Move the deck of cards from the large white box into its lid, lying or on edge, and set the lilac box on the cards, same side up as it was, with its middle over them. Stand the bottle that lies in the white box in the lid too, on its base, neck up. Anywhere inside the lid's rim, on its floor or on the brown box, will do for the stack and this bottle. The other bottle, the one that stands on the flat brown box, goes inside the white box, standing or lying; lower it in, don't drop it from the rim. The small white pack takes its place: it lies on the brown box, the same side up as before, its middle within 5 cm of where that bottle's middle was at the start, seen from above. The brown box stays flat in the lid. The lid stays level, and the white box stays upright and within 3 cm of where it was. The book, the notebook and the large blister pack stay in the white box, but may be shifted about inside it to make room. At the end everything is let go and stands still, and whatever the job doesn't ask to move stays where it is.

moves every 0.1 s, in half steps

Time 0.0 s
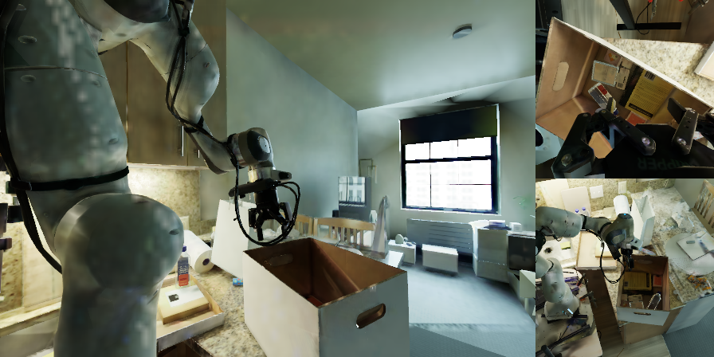C499 R505547411514598485420520556088e441435325

R548520490485478497500
R598540480470458494500
R643558472458442491500
R668568475452436492500
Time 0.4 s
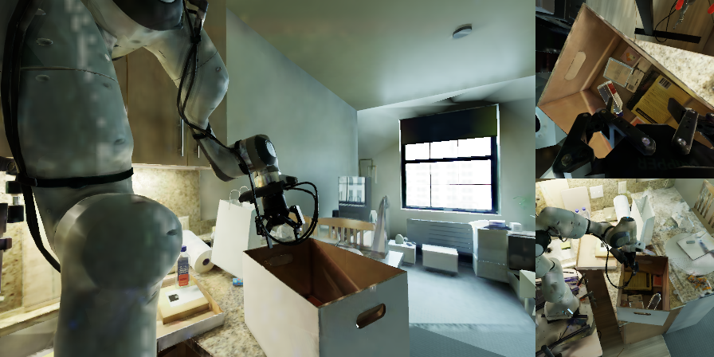C499 R516551406523594475412531535088e446435331

R677576483450432492500
R676576488450430492500
R658588492456438494500
R642596495460446494500
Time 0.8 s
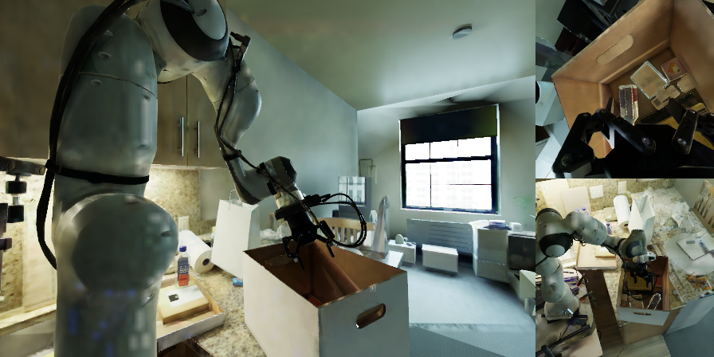C499 R540564402537585463408539496088e461439345

R610610503472460498500
R585618507481472499500
R561626513490482500500
R549628514496490499500
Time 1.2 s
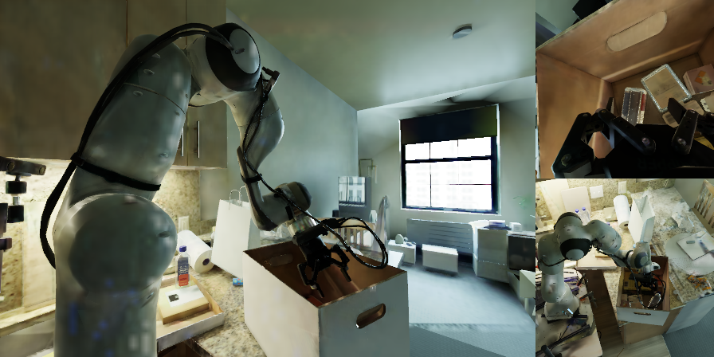C499 R551582401542581460409536479088e474447356

R542632517
R539634517
R533594515
R527554514
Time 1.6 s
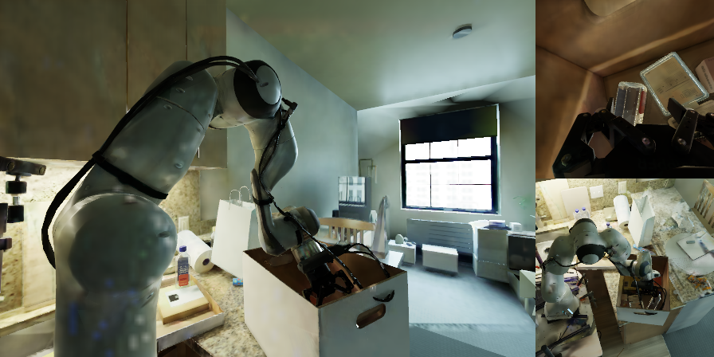C499 R554600402541581459409535478088e483456365

R521516515
R518492512502498494500
R512486508502498494500
R504492501
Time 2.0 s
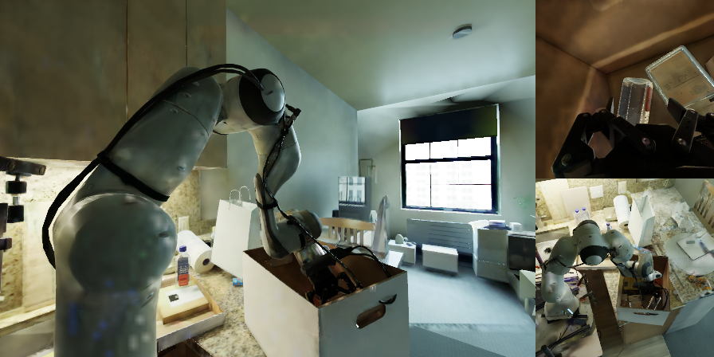C499 R557601404543581460410537477088e485458367

R498496496
R493498495
R493498495
R493498495
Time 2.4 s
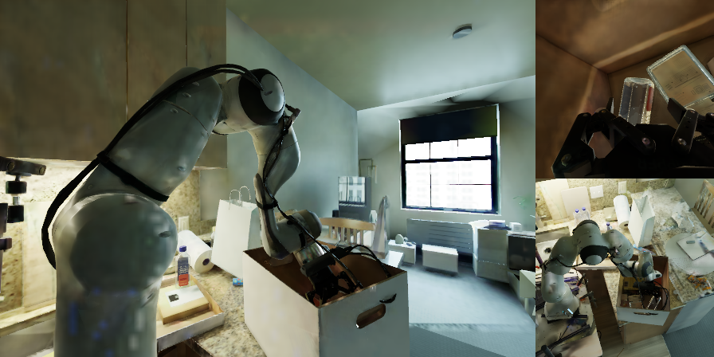C499 R557601404544580460410538477088e485458367

R495498494
R495498494
R496496495
R497496498
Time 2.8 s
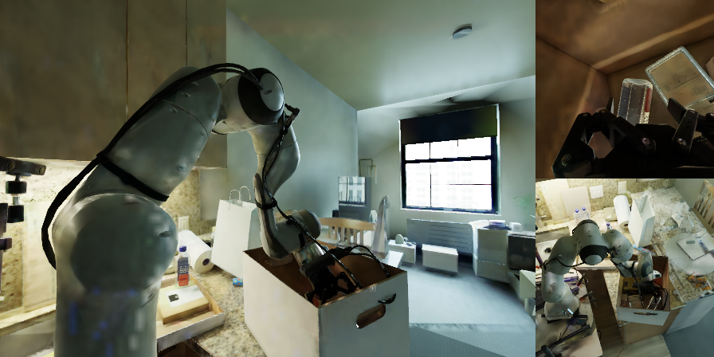C499 R556601404544580460410538477088e484458367

hold
hold
hold
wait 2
R508524506501498503500
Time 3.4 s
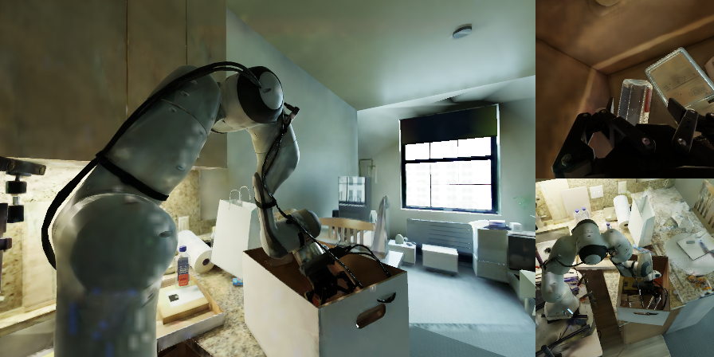C499 R556601403544580460410538477088e484458367

R518544510501496503500
R524562511
R530578513
R535584517
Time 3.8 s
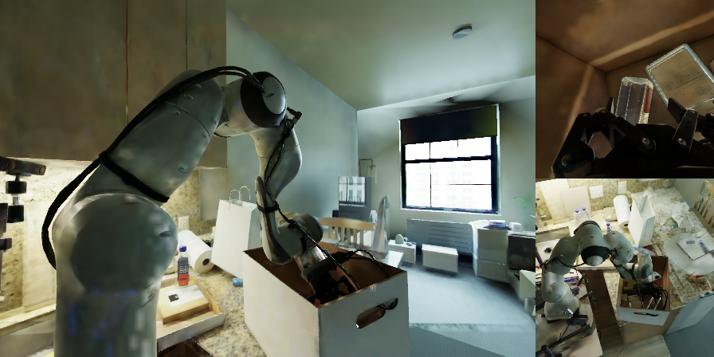C499 R557606403544581461410537476088e486460368

R538584519
R537576521
R534566518
R528548516
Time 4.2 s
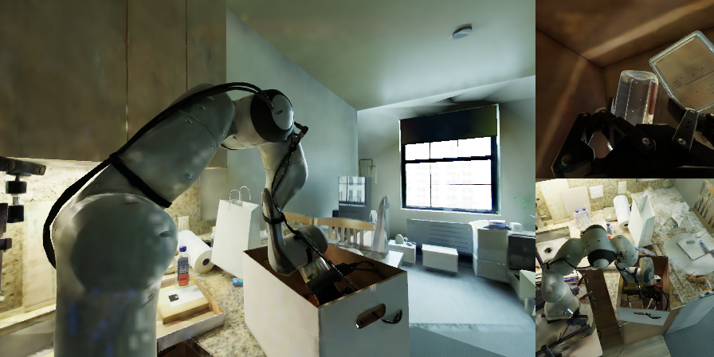C499 R560614405543581461410536476088e490467372

R523534513
R516522511
R515518510
R513516509
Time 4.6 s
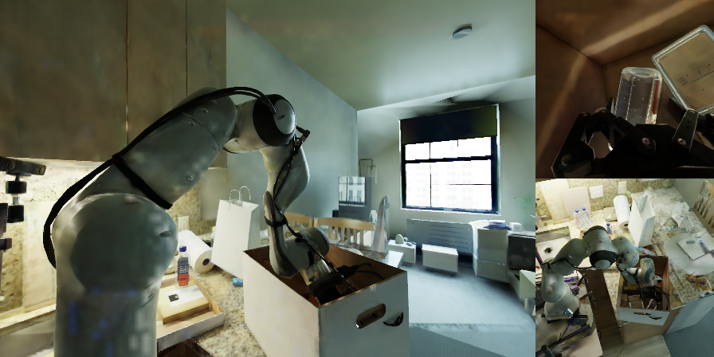C499 R561615405544581461410537476088e491469373

R512516508
R508516503
R504512501
R503504499
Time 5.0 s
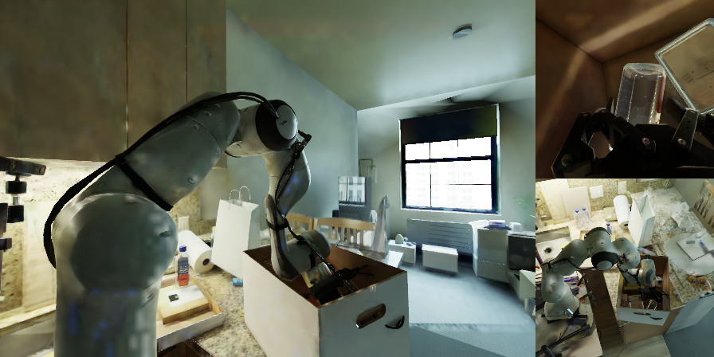C499 R563618406544581461410537476088e492471374

hold
R500494500
R498494499
R498494496
R498494496
R498494496
R498494496
R498494496
R498494496
R497494498
R497496498
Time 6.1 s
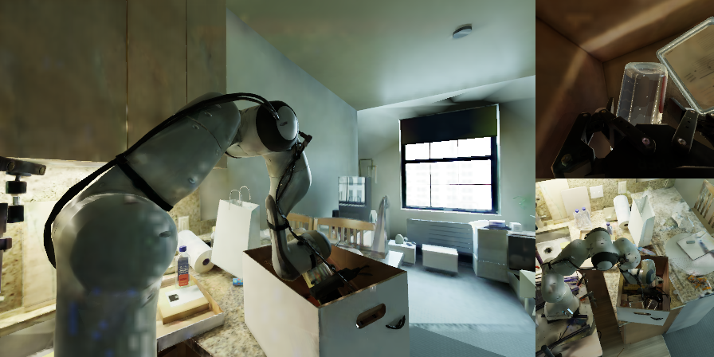C499 R563618406544581461410537476088e493471374

R495496497
R495498497
R495498497
R497500498
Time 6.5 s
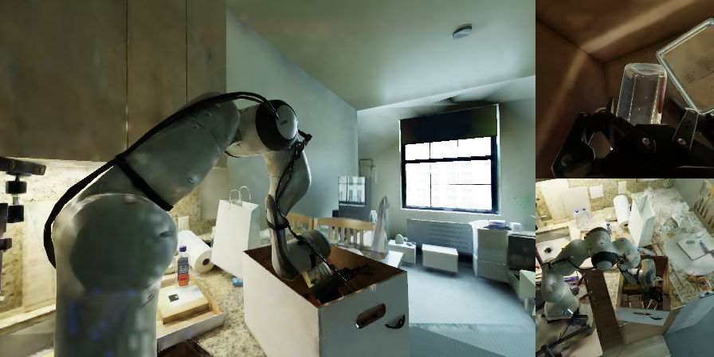C499 R563617406544581461410537476088e492471374

hold
R497500501500498500460
R499500502500498500460
R499500502500500500460
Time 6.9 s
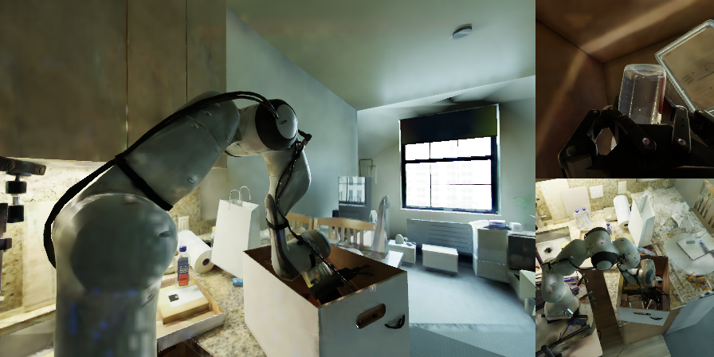C499 R563617406544581461410537476068e492470374

R499500502500500500460
R498506499499500502460
R498506499500500500460
R500504500500500500460
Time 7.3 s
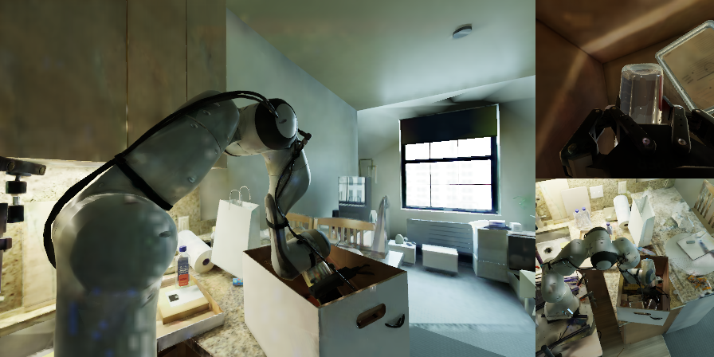C499 R563617406544581461410537475066e492470374

R500504500
R500504500
R500504500
R500504500
R500504500
R500504500
R500504500
R500504500
R500504500
R500504500
R500504500
R500504500
R500504500
R500504500
R500504500
R500504500
R500504500
R500504500
R500504500
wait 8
R489474498
R477446494
R468416493
R464386489
R468348490503502502490
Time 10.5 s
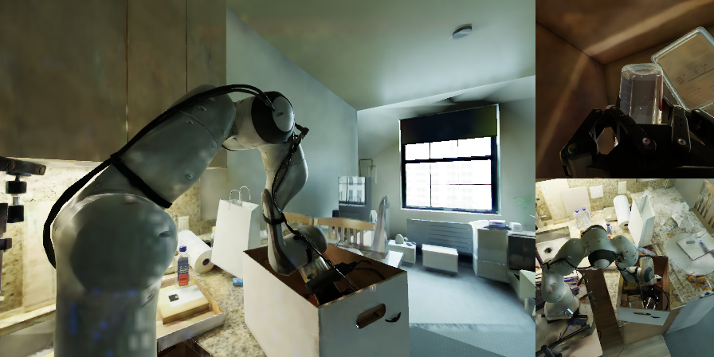C499 R560612406545581462411537475065e489465371

R471326490505502503490
R476302489509502508490
R482288488511500512490
R482282488513500513490
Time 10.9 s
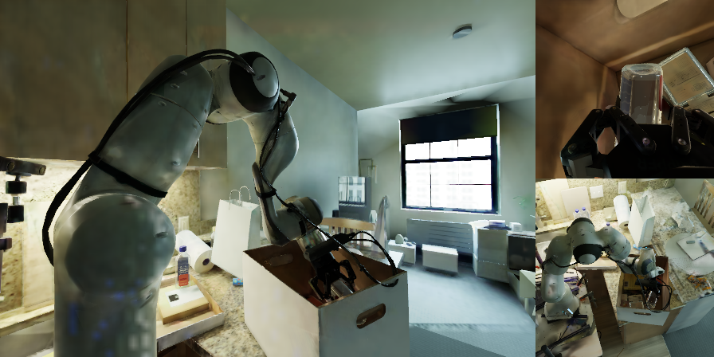C499 R559588407543583465410537478065e480452361

R484282489514500515490
R462294503515500513490
R441304518516498511490
R401342549519498508490
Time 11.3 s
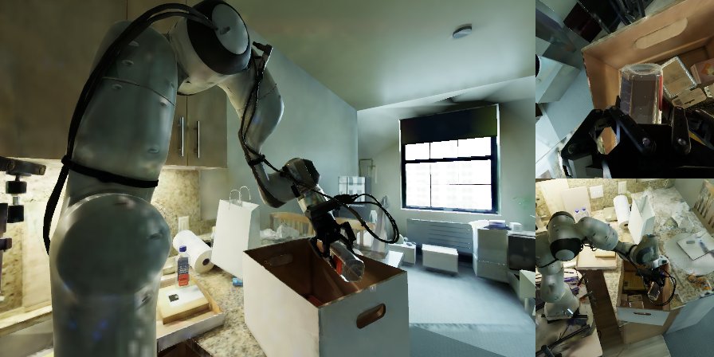C499 R557559409539587472408535481065e467441348

R369374570518498505490
R342414588517498504490
R329442596516500501490
R327456600516502499490
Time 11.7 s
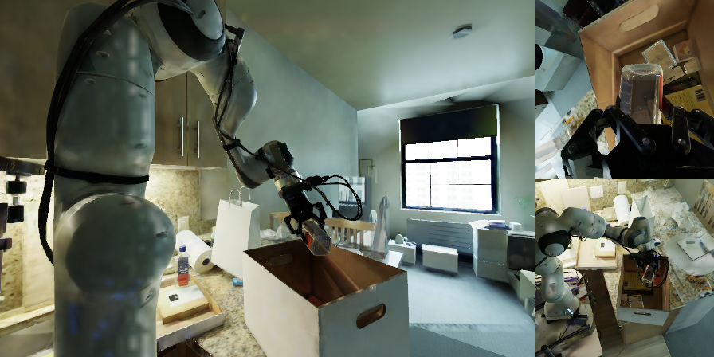C499 R537548424541589479409537482065e457437343

R330462599516504499490
R334462597516506499490
R338458598516506499490
R340452601516506499490
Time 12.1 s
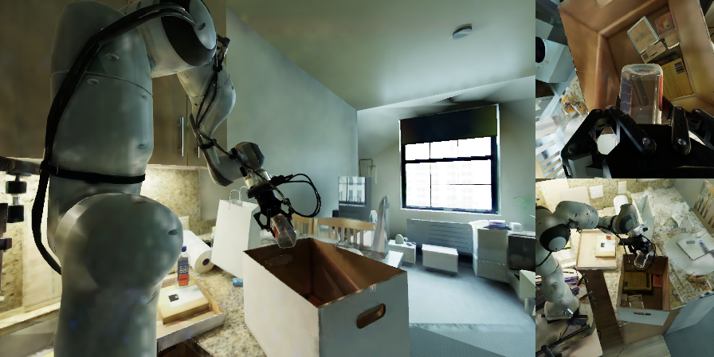C499 R513546439544589486410542486065e452437344

R341450604517506500490
R339454608516506501490
R338462609516504501490
R332474600518504502490
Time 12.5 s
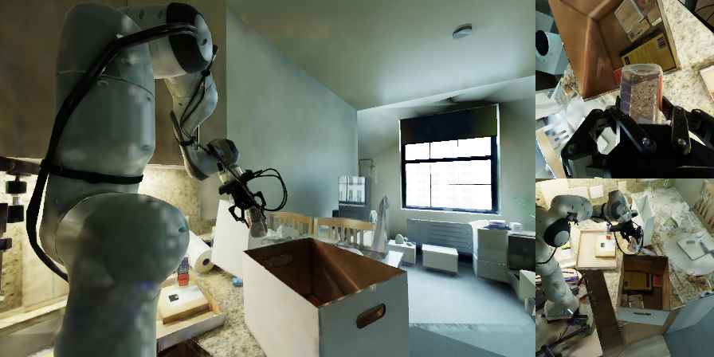C499 R489541454547588494412546491065e448438347

R327484590520504502490
R323494570524504500490
R321498552527502496490
R319504533531500494490
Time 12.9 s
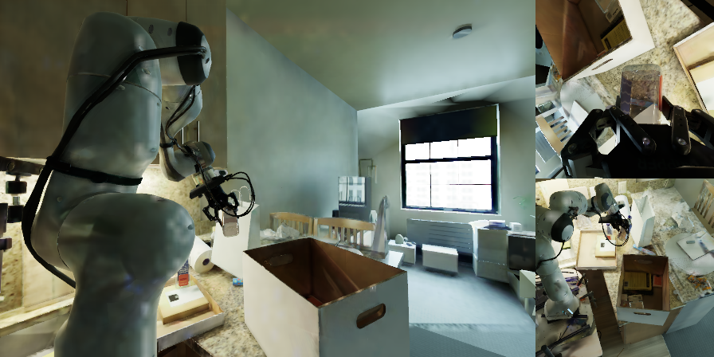C499 R461542464547588504412548498065e446439351

R318508521535500495490
R318512511538498494490
R319516502538498494490
R319518499538498494490
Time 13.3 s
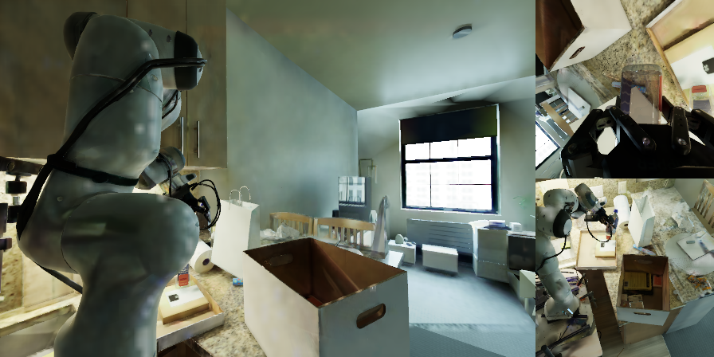C499 R433546465551584520414551507065e441439352

R317518501538498497490
R318522503538498497490
R320524505537498496490
R323536510540498501490
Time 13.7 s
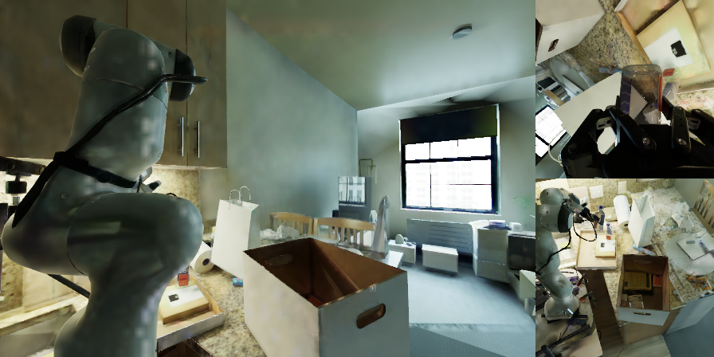C499 R406551464552576539415550516065e436442357

R324548515543498505490
R334574522549494514490
R347594526551492521490
R361614529555490526490
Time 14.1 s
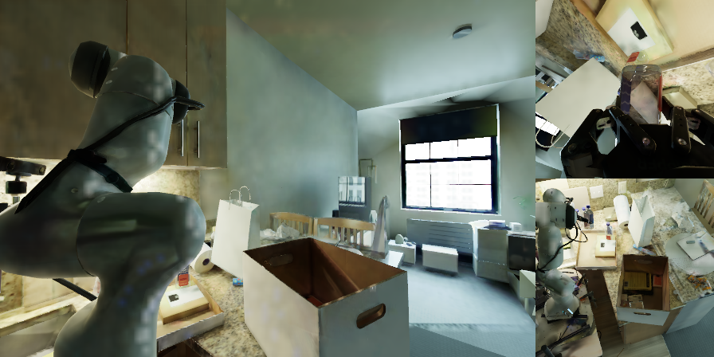C499 R380563465544566561410537523065e429450368

R370626530557488530490
R394630531551488528490
R412628529546490525490
R445620530536494518490
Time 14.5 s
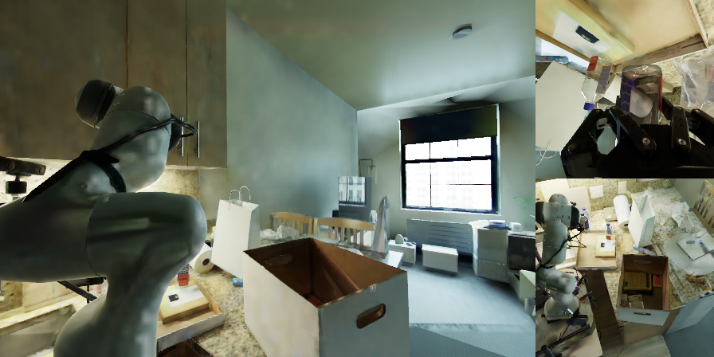C499 R365585466528553580404517523065e420463381

R467612533530496513490
R485596533522498508490
R495584533518500505490
R495556528513502502490
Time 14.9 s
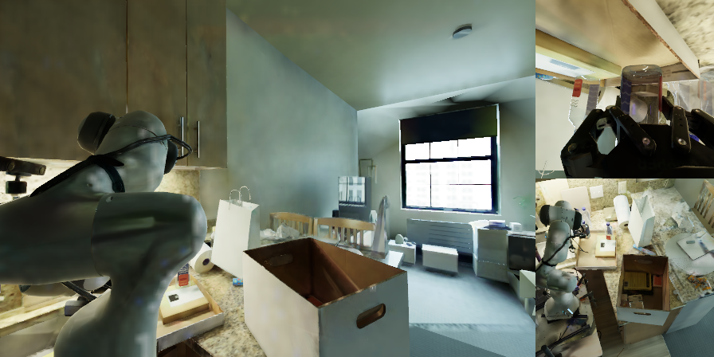C499 R363604468523547585403508522065e414476389

R493536524510502500490
R491520520508502498490
R491512520508502498490
R492500519508500496490
